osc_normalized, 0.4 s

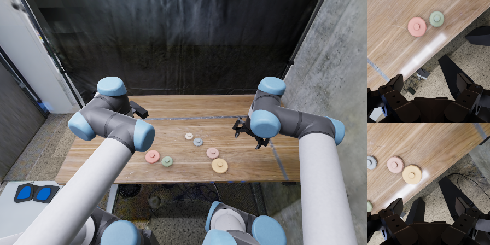R 329 -240 310, 0 1 -100, -64 -76 -1, 85. L 329 246 322, 2 0 -100, -67 -74 -1, 85. Camera -121 44 930, 68 -2 -74, -3 -100 0

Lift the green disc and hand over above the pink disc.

[0.000, 0.000, 0.000, 0.000, 0.000, 0.000, -1.00, 0.257, -0.220, -0.337, -0.002, 0.006, 0.140, -1.00]
